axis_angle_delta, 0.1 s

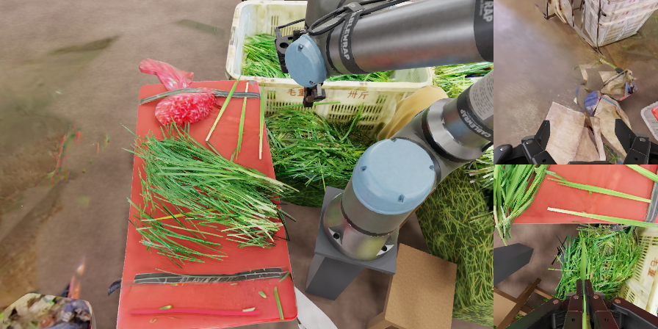R 166 -632 491, 1 0 -100, 38 -92 0, 6. L 369 411 854, 49 0 -87, -2 -100 -1, 87. Camera 150 -2 1120, 15 -54 -83, -96 -27 1

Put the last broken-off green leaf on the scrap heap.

right position: -3.1 -5.6 -3.9; rotation: -0.11 0.98 0.14 0.2; gripper: 0.6
